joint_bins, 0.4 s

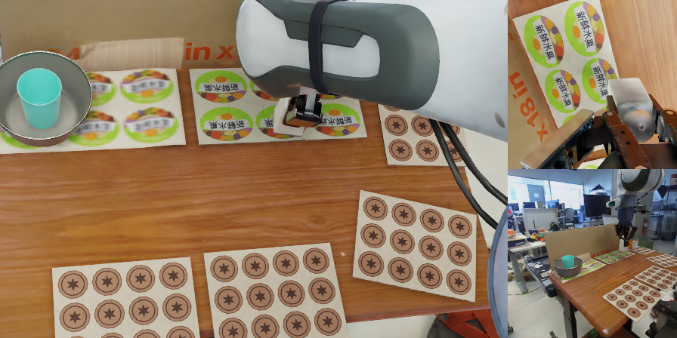R joints -21 32 18 -111 -16 140 -73, 617 -39 86, -1 0 -100, -98 19 1, 32. Camera 159 196 861, 43 -20 -88, -8 -98 19

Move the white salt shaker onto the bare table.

134 115 133 106 128 137 136 0
